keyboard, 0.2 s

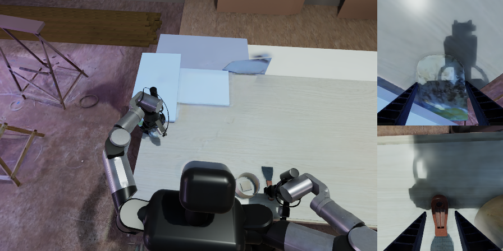R 413 1066 272, 1 100 9, -100 0 8, 50. L -194 1075 644, 0 100 0, -79 0 -61, 86. Camera 1140, 0 85 53, 100 -1 0

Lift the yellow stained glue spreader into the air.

R> d1 r18 w1 L> d2 r2 s10 e6 x14
